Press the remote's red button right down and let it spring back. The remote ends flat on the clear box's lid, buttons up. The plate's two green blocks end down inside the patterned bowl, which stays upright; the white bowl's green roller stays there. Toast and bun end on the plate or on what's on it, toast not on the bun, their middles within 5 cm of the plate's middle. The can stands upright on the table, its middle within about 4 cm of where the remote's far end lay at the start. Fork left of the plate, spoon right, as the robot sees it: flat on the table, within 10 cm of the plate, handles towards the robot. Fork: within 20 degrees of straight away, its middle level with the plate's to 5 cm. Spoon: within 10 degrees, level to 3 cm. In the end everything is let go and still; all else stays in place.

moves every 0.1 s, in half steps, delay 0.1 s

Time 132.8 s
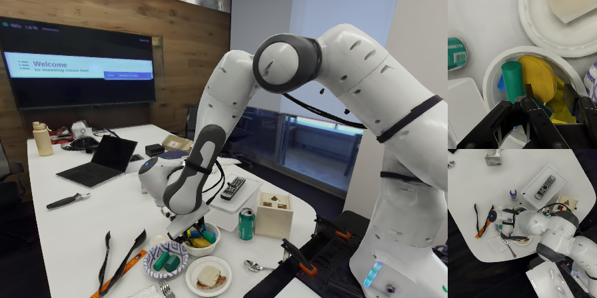C519 R479645409536591518425540447040e531496373

R500494500
R498496498
hold
hold
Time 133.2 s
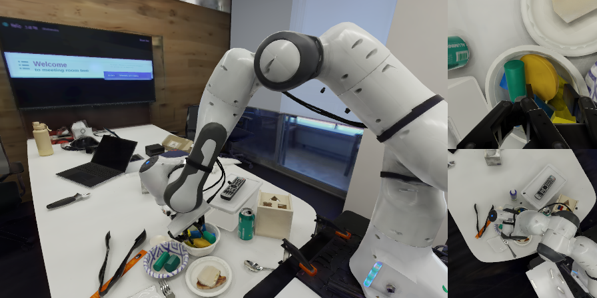C519 R479644409536591518425540447040e531495373

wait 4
R502506500
R504512501502500502500
R505516503
R505520503503500505500
R505522505
R507522508505502505500
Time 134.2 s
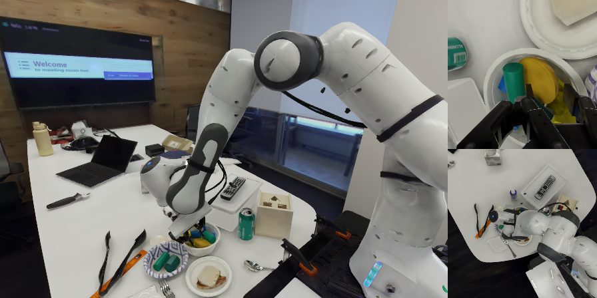C519 R480645408535592518425539446040e532495374

R506524509505502505500
R506526511505502505500
R506526509505504505500
R506528509505504505500
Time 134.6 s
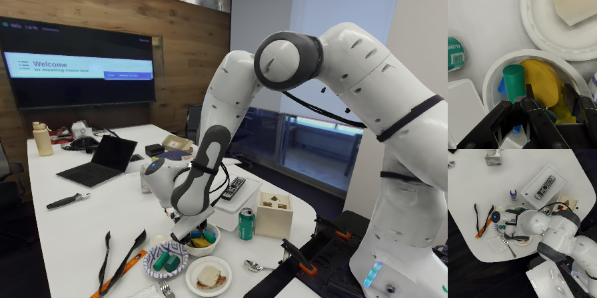C519 R481647409533593519425538446040e532495374

R504524509505504503500
R500518508506502501500
R498514510506502501500
R496512509506502501500
